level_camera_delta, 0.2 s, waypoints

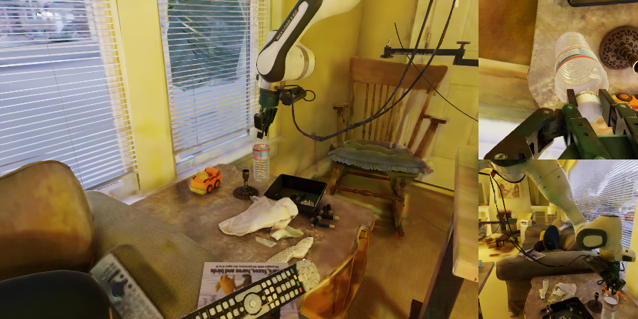R 78 350 1021, -15 98 10, -51 1 -86, 29. Camera 544, -1 40 91, 100 1 0

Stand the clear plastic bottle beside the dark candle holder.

R497507502501499503471
